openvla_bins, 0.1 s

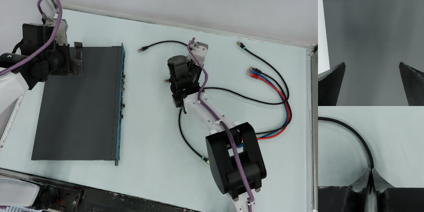R 141 -144 801, 43 -61 67, 89 39 -23, 5. L -312 -137 692, -8 -36 93, 99 4 10, 88. Camera 752, -1 -30 -95

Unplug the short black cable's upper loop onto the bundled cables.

147 137 120 126 129 137 0 128 128 128 128 128 128 255
